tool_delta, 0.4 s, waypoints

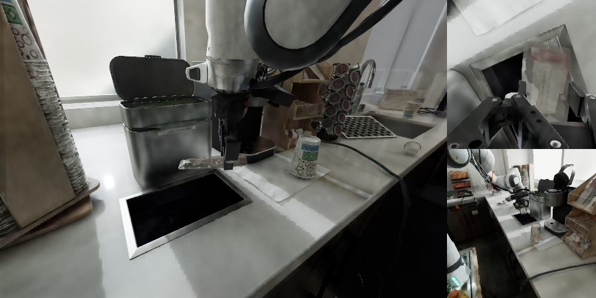R 13 200 376, -1 99 15, 14 15 -98, 49. Camera 313, 1 42 91, 100 -3 0

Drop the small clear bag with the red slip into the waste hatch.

R438514551503498488461
